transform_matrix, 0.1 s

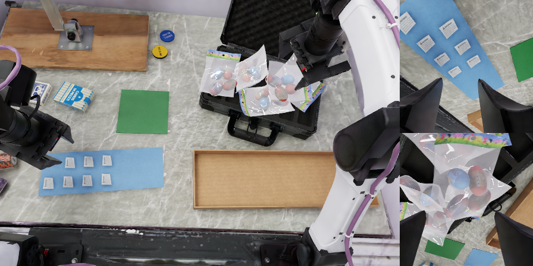R 423 -273 184, 17 -20 -96, -93 -36 -9, 87. L 225 256 119, 20 4 -98, 88 -44 16, 47. Camera 13 4 707, 41 -9 -91, 0 -100 9
right matrix: 0.332 -0.928 0.172 0.423 -0.911 -0.362 -0.199 -0.273 0.247 -0.091 -0.965 0.184; gripper: 0.087
left matrix: 0.425 0.883 0.197 0.225 0.897 -0.440 0.040 0.256 0.122 0.160 -0.980 0.119; gripper: 0.047

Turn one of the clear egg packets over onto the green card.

right matrix: 0.322 -0.933 0.159 0.417 -0.911 -0.351 -0.217 -0.278 0.258 -0.075 -0.963 0.191
left matrix: 0.254 0.962 0.097 0.217 0.967 -0.255 -0.002 0.263 0.022 0.094 -0.995 0.116
